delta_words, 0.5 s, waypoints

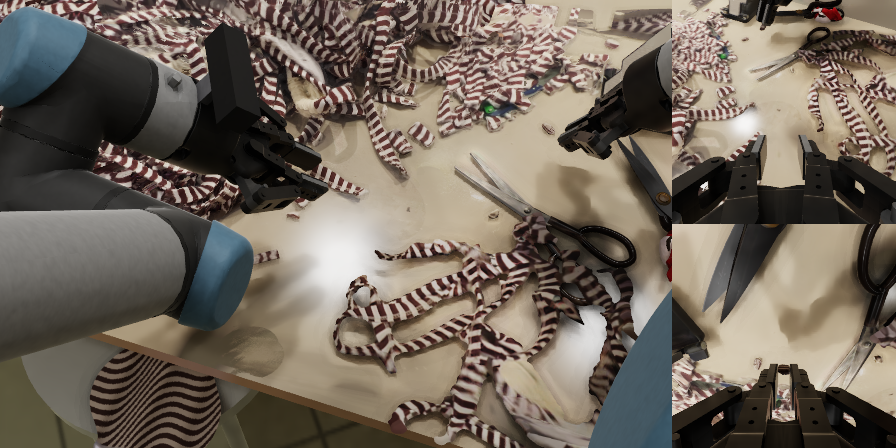R 262 711 552, -38 88 27, -59 -1 -81, 10. L -29 657 464, 70 71 14, 19 0 -98, 28. Camera 768, 0 85 52, 100 0 0

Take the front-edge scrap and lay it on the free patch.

R left 1 down 4 away 1 tipaway 0 close 10 L left 14 up 17 near 19 tipnear 1 ccw 1 tipleft 4 open 1
